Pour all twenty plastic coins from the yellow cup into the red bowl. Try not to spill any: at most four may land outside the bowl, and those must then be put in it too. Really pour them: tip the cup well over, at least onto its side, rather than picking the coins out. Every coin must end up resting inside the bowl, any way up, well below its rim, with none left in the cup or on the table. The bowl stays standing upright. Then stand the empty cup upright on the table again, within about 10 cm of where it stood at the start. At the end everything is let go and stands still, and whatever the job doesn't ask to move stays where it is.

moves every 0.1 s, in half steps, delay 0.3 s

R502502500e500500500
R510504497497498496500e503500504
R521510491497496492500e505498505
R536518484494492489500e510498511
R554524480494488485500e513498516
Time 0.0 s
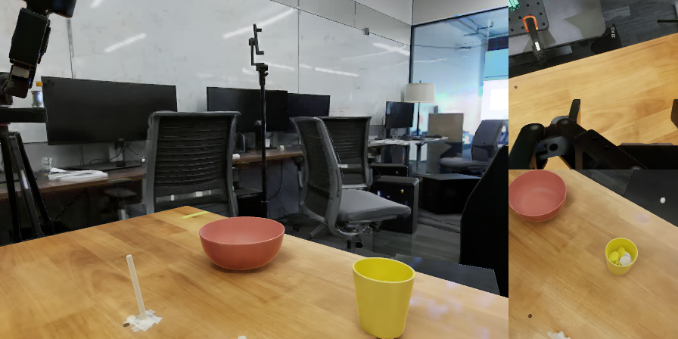C509 R419492368463593503453478586088e386393267

R569532477491484481500e519496521
R585536473491480477500e522496527
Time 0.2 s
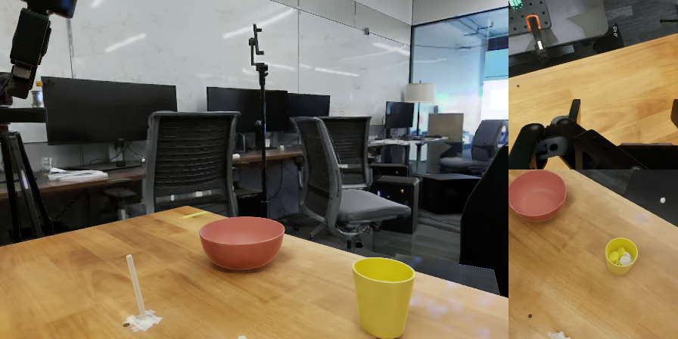C509 R420493366465594501451481585088e386393267

R597538471488476473500e527496530
R607538470486472472500e531496534
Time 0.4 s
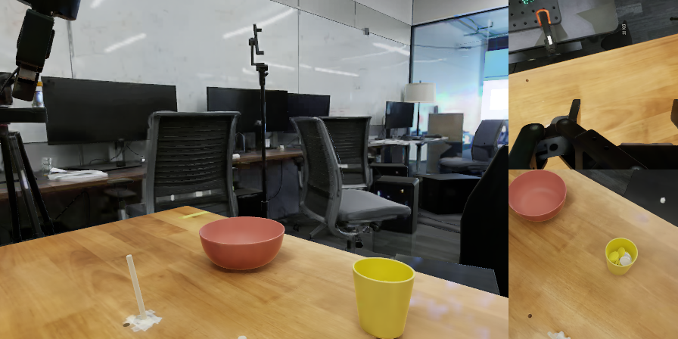C509 R424495364469595498448485584088e387393268

R617536468483468470500e534496537
R625534467481464470500e538498541
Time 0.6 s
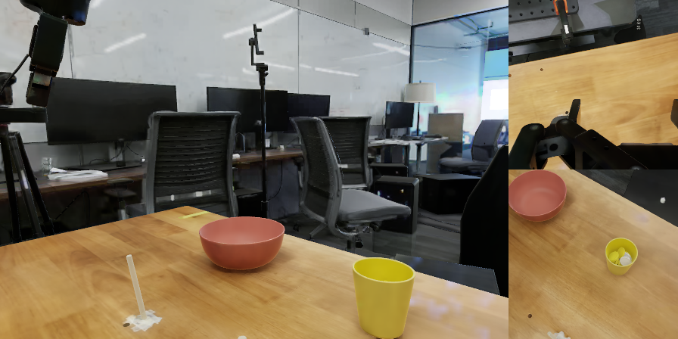C509 R431498361476597493443492582088e388393269

R635532468479460469500e541498544
R641530469477458469500e544500548
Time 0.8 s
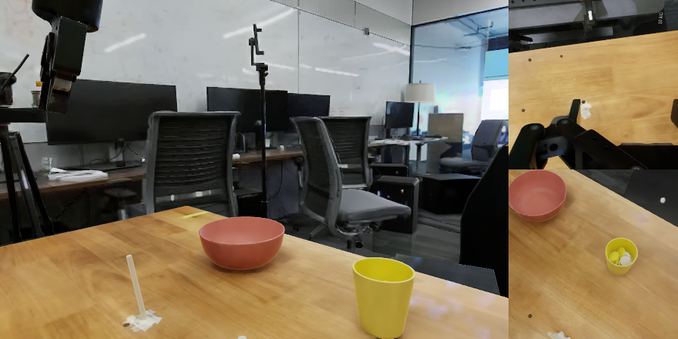C509 R438501358485598487437500577088e390392271

R645528470475454469500e546502550
R648526474473450470500e550502551
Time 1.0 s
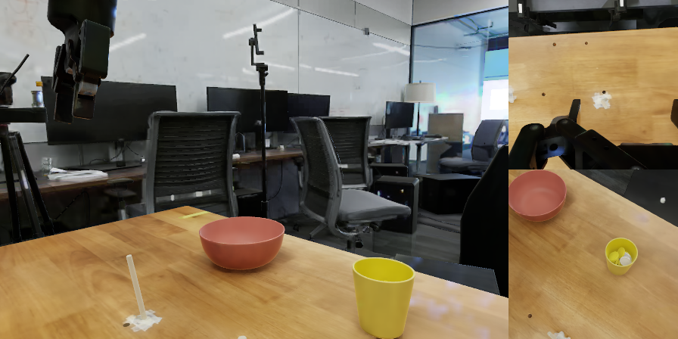C509 R447504355494598480430510571088e392392274

R650524477472446472500e552504551
R651520481470442472500e552508553
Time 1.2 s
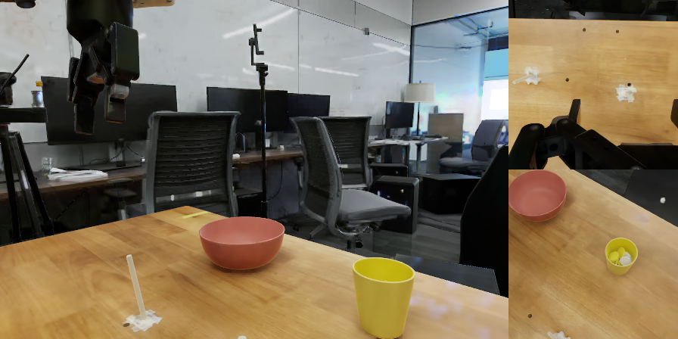C509 R458506351506596474424521562088e395392277

R650518488468440474500e554510553
R649518494466438475500e554512553
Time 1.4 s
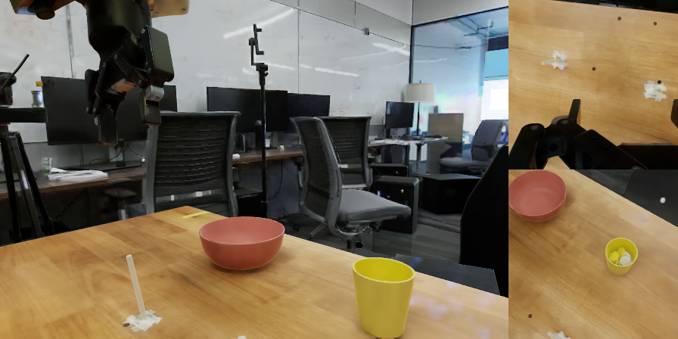C509 R468508348518593468419532549088e398392280

R644518501462436477500e556514552
R638518506461434480500e556516552
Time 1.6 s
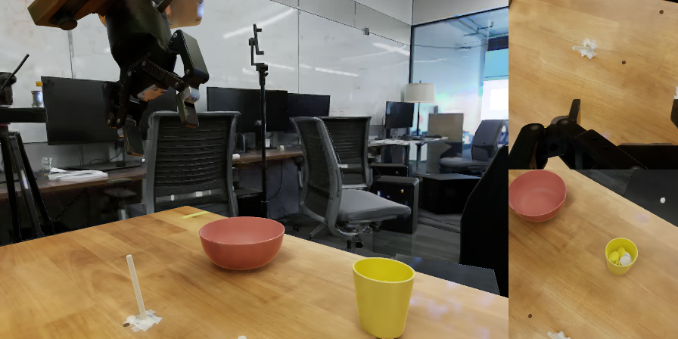C509 R479510346530588464416542533088e401393283

R631520513459432484500e558518550
R624522518459432486500e558520548
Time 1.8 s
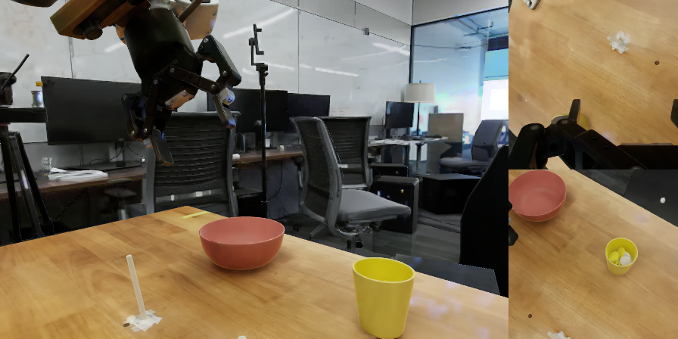C509 R490511345542582461415551515088e405393286

R617526523458430488500e557522546
R607530528456430490500e557524544
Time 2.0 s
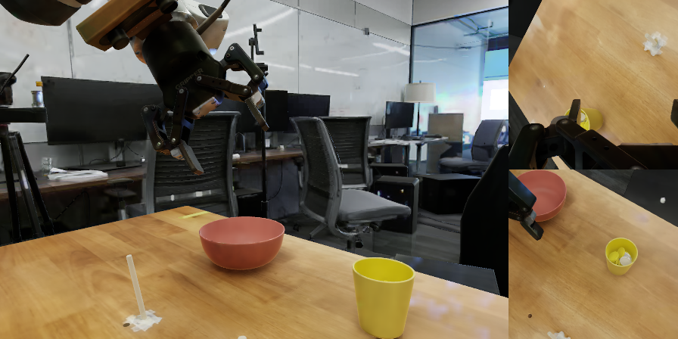C509 R499512344553575461417556495088e408395289

R598536532456432492500e555526542
R588540535457432494500e555528542
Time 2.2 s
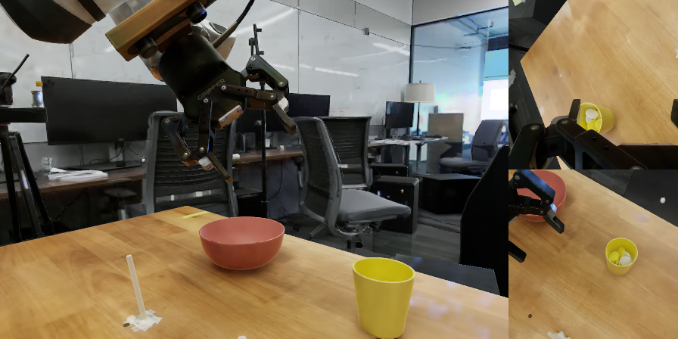C509 R508514345563568463423558474088e412396292

R578546537455432497500e553530541
R568550536455434497500e552530537
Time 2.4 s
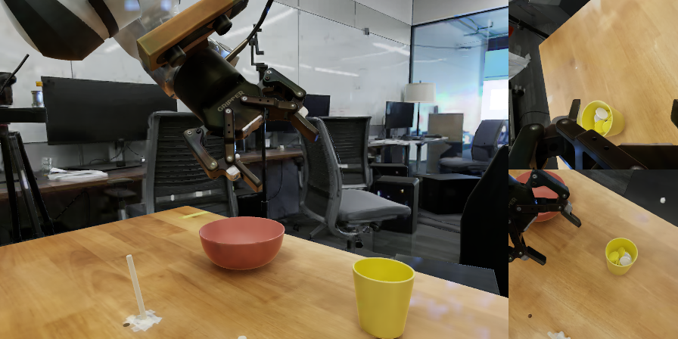C509 R515516346571562467431556454088e416397295

R558554534455436499500e550530535
R547556533458438500500e547530531
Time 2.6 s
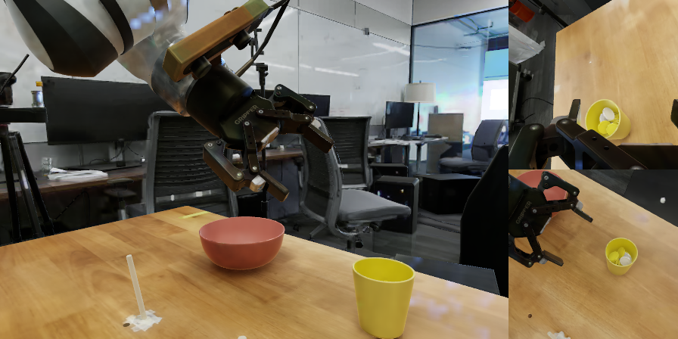C509 R520519348578557473441551437088e419399298

R541558530460442502500e545530528
R534560527460444504500e542530526
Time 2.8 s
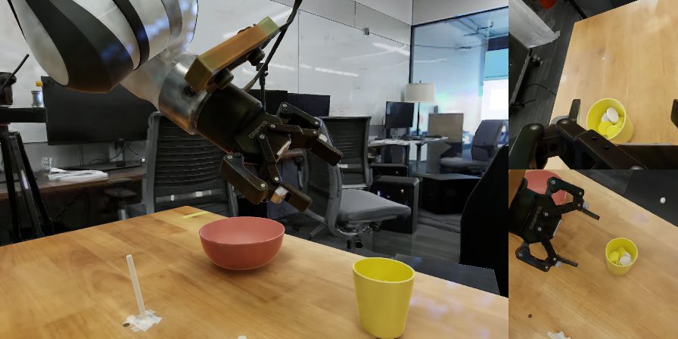C509 R524523350582553480454543423088e422401300

R528560524462448504500e540530524
R521558521464452503500e537528521
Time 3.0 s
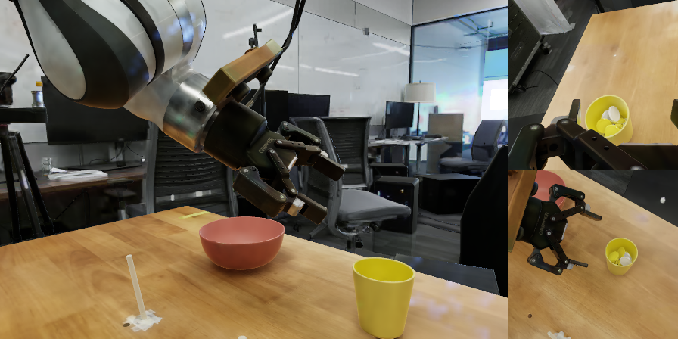C509 R526527352585551487466534412088e425403302

R517556518466454505500e535526519
R512552514470458504500e531524516
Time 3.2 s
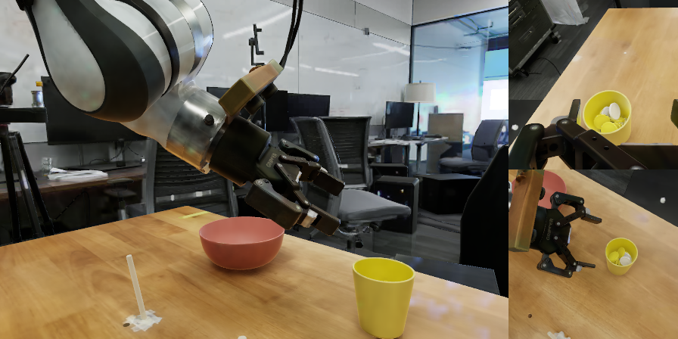C509 R528531353586550494479525406088e428405304

R510548511475464506500e526522514
R509540509477470506500e524520511
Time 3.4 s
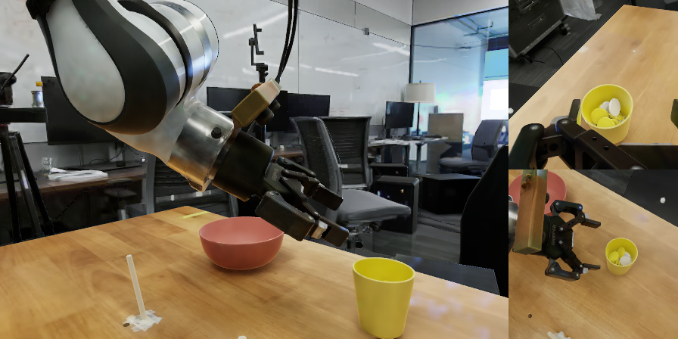C509 R529536354587550499490516402088e430407306

R507534509481474505500e520516509
R507526509484480504500e517514506
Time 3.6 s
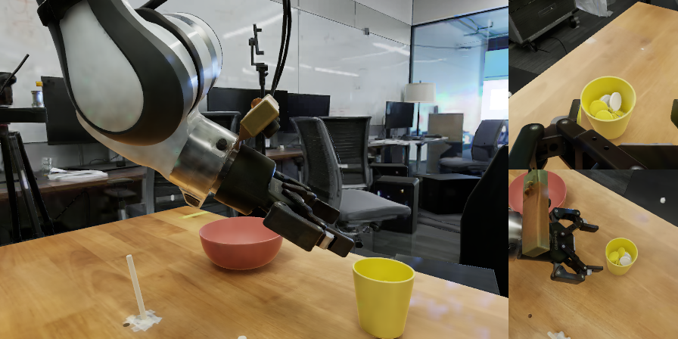C509 R529539355586550504499509400088e432408307

R507518507490484503500e513510504
R507512505495490505500e509506503
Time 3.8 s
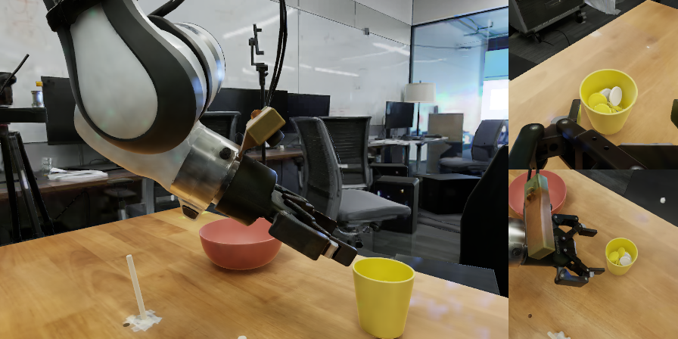C509 R529542355586551507506504400088e434410307

R507506505497494505500
R507502505499496504500
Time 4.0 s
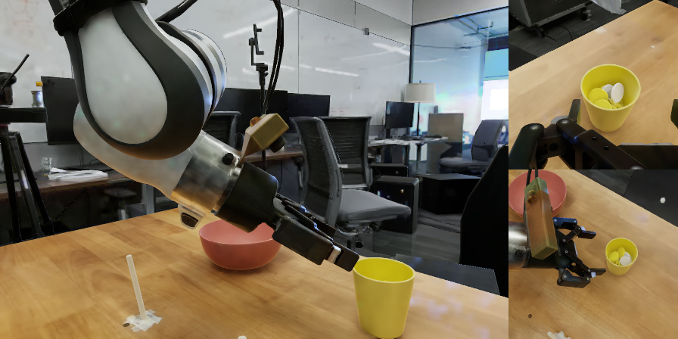C509 R529544355585551509510501400088e434410308

R507502505
R507502505
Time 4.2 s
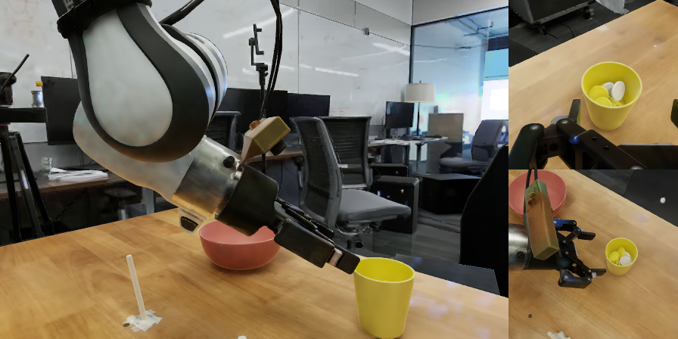C509 R529544355585552509511500401088e435411308

R507502503
R504502501
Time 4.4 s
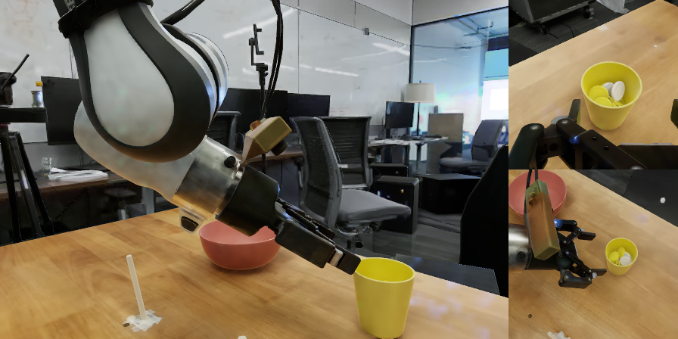C509 R529544355585552510511500401088e435411308

hold
hold
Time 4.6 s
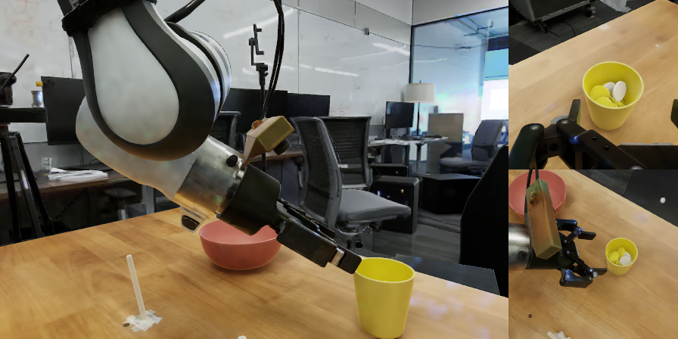C509 R530544356584553510512500401088e435411308

hold
hold
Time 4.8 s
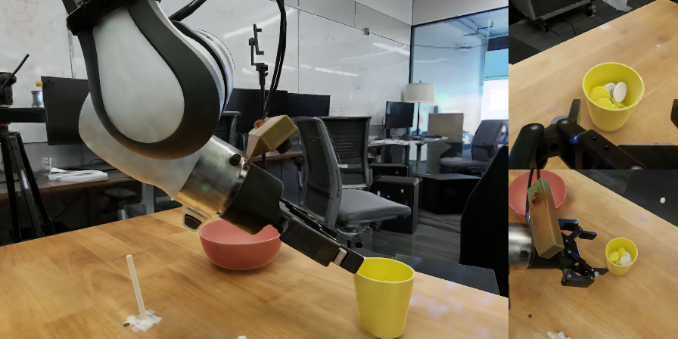C509 R530544356584553510512500401088e435411308

hold
hold
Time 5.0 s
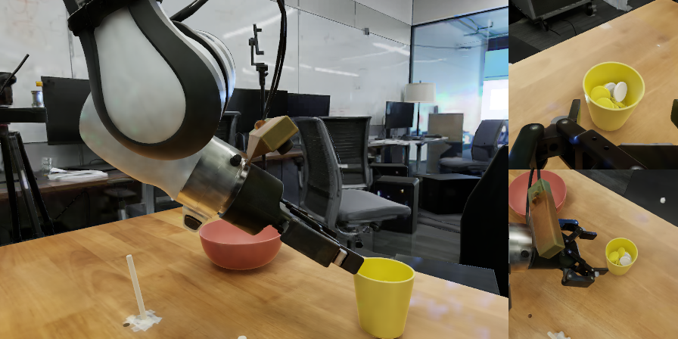C509 R530545356584553510512500401088e435411308

R517514506501500492500
R532528509502500486500
R550546511503502477500
R555558514506502475500
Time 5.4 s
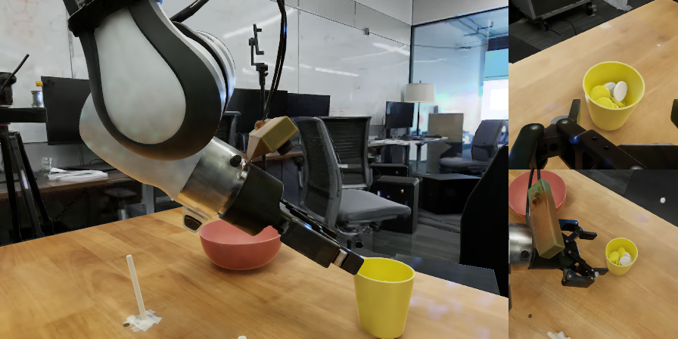C509 R530545356584553511513500401088e436411308

R551560517507502477500
R543552520508502483500
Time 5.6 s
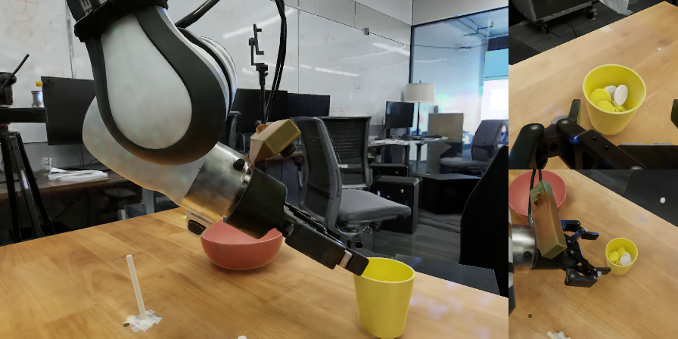C509 R533546356586549511513498401088e437414310

R536540521508502487500
R532526522508500489500
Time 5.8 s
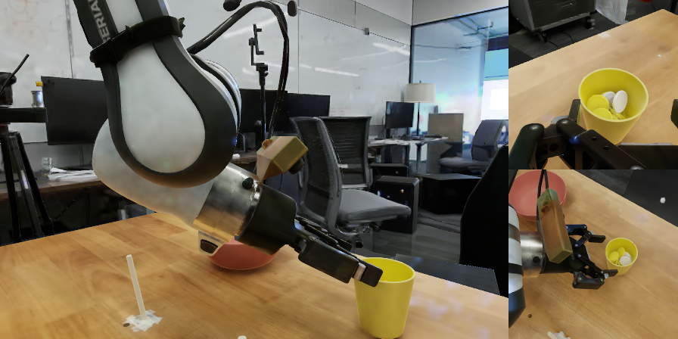C509 R537551355589544510513497401088e441418313

R525516518509500491500
R520510513509502493500
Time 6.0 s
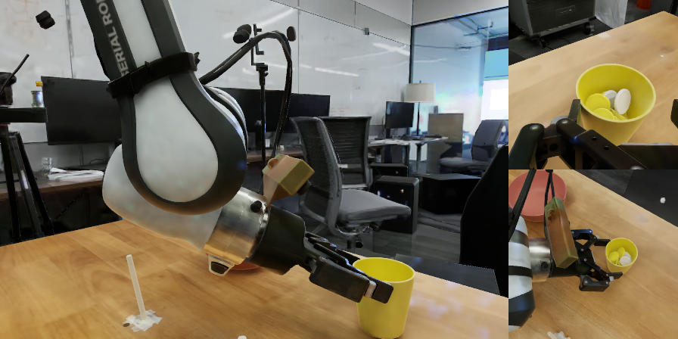C509 R540555356590542510513497401088e443422316

R518508509507502495500
R519506505507502495500
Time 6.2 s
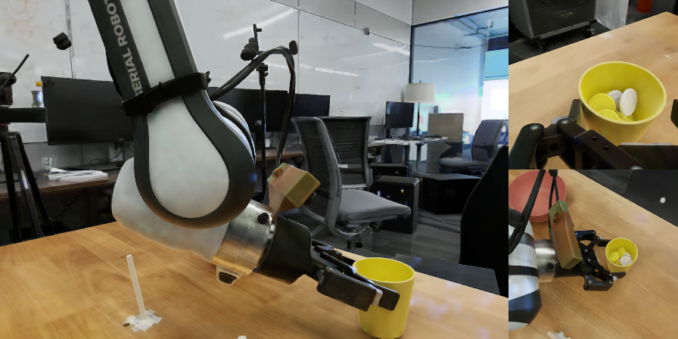C509 R542557357591540511513497401088e445425317

R519506503507502495500
R520508501508502497500
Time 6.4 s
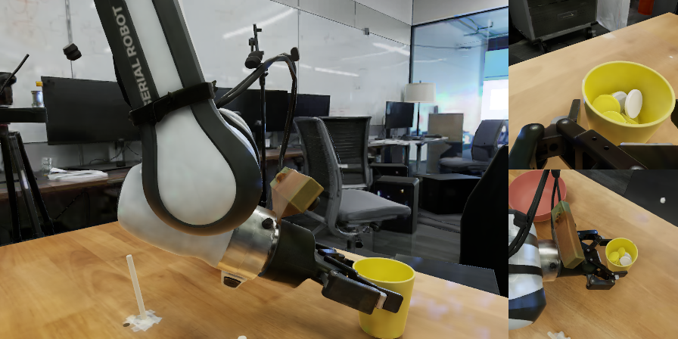C509 R543558358591540511513497401088e446426318

R516506502508502497500
R510504502508502497500
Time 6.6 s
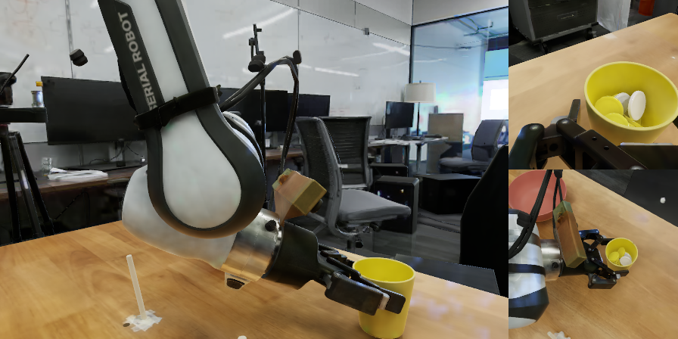C509 R544558358591539511514497401088e446427318

R506502501508504497500
R502500502506502497460
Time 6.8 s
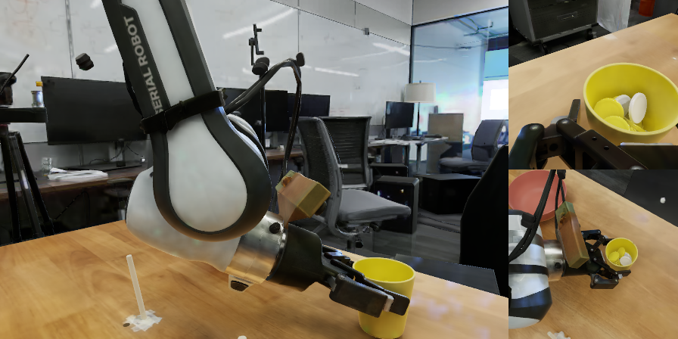C509 R545559358591539511514497401088e447428318

R500498502506502497460
R500498502506502497460
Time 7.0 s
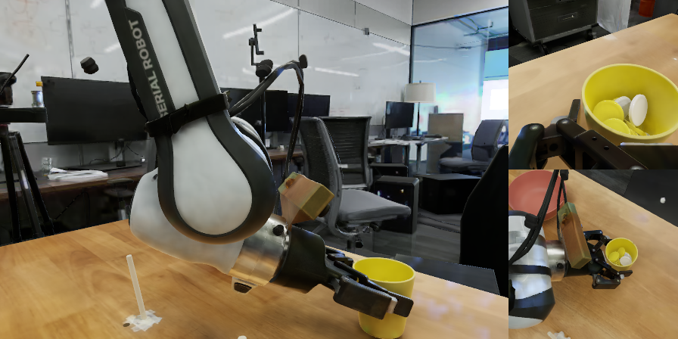C509 R546559358591539511514497401088e447429318

R500496502506502497460
R500498502504502497460
